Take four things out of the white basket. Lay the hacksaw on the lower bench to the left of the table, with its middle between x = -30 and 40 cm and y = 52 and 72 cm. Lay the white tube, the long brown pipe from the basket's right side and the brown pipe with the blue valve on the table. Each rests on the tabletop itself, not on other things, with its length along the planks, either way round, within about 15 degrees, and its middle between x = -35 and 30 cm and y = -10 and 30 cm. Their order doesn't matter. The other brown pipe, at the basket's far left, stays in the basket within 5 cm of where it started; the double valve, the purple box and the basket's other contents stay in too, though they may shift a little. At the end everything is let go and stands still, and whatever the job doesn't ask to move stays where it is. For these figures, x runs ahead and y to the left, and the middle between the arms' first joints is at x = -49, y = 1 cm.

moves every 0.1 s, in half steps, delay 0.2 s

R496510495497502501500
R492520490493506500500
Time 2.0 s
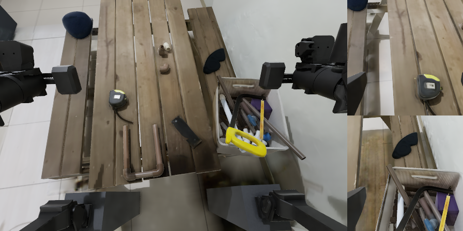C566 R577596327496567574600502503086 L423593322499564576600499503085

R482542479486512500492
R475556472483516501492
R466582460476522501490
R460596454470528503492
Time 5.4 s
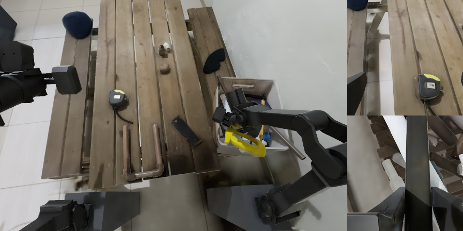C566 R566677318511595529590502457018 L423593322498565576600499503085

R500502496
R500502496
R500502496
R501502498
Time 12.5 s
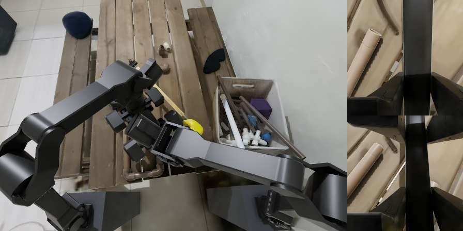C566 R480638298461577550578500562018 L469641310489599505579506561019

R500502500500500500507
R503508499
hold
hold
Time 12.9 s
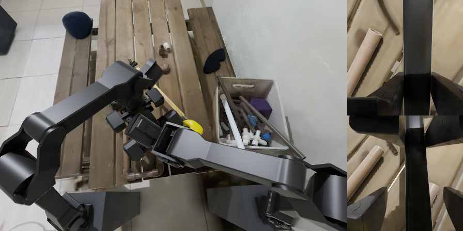C566 R479637298460576551578500562048 L469642310488599504579507561019

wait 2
R507492493
R510482487
R521462473
R530446462
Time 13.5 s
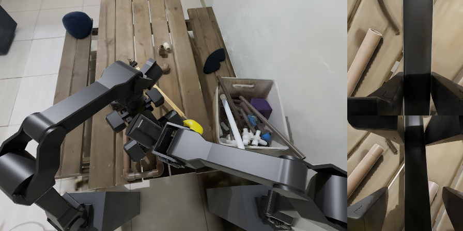C566 R480636297460577550578499563047 L469641310489599504579507561019

R553442467497506498500
R576450479492512497500
R605472506484520495500 L487500499
R620490527481524493500 L474498500500504500490
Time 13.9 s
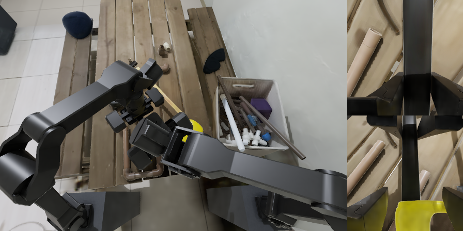C566 R488626291462578550579500561047 L469641310489599504579506561019

R624500535479526492500 L443500500500508500490
R621500533479526492500 L420502500500512500490
R604500527483522494500 L391500501500514500490
R590500523486518496500 L375500500499516502490
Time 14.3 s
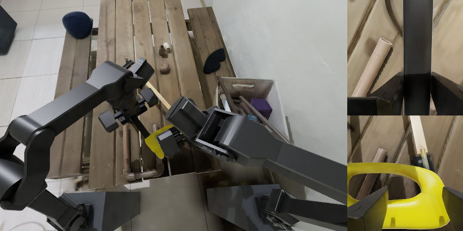C566 R511623296474585545589503546047 L462641310489599505581506558019

R558502513490512496500 L368500500499518502490
R539500510492508497500 L366502499498518499490
R516500505 L365500501500518500490
R507498504 L363500500500518500490
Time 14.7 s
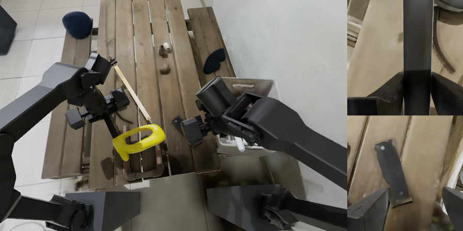C566 R527623299482590540593503536047 L437640311491599506587505549019

L365500501500520500490
L366502499498518499490
L366500499498518499490
L368502500499518502490
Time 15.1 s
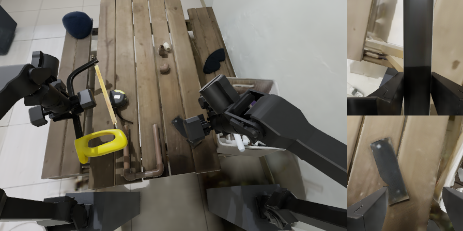C566 R528623300482591538594504535047 L410640312494600507593503538019

L375512500499518502490
L381520502500516500490
L388532501498514499490
L393540502498514499490
